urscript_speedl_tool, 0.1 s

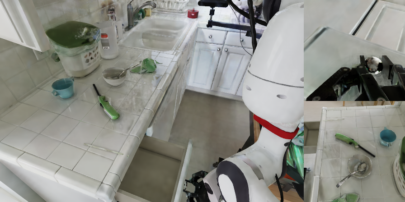R 135 675 272, -39 75 53, -30 44 -84, 33. Camera 537, 0 66 75, 100 0 0

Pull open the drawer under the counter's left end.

speedl(in_tool([0.026, 0.002, -0.018, 0.00, 0.00, 0.00]), a=5)
rq_move(255)
